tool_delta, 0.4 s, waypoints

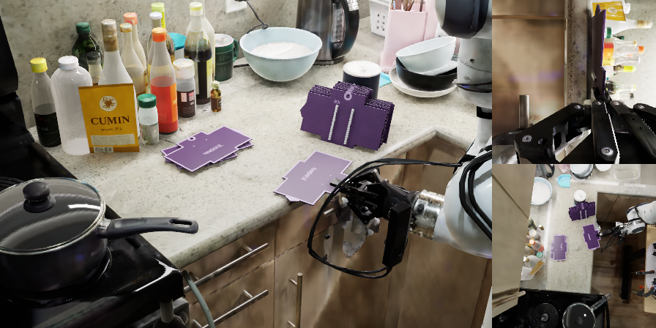R 184 760 1119, -85 0 53, 0 -100 0, 3. Camera 764, 0 54 84, 100 0 0

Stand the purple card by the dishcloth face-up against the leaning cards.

R499545499500500501497
